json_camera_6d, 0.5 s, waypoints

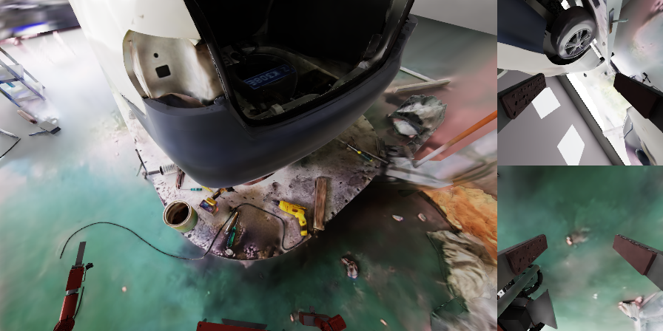R 378 955 1047, -2 53 85, 100 8 -3, 94. L -792 385 776, -19 -89 41, -66 43 62, 94. Base. Head 0 12. Camera 1093, -1 -55 -84
{"right": {"position": [0.378, 0.955, 1.047], "rotation": [0.082, -0.847, 0.526, 0.996, 0.079, -0.029], "gripper": 0.094}, "left": {"position": [-0.792, 0.385, 0.776], "rotation": [0.727, 0.157, 0.669, -0.660, 0.428, 0.617], "gripper": 0.094}, "base": [0.000, 0.000, 0.000], "head": [0.000, 0.202]}

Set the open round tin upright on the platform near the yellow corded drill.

{"right": {"position": [0.378, 0.955, 1.047], "rotation": [0.082, -0.846, 0.527, 0.996, 0.079, -0.029], "gripper": 0.094}, "left": {"position": [-0.792, 0.385, 0.776], "rotation": [0.726, 0.156, 0.669, -0.661, 0.426, 0.618], "gripper": 0.094}, "base": [0.024, -0.001, -0.008], "head": [0.000, 0.202]}
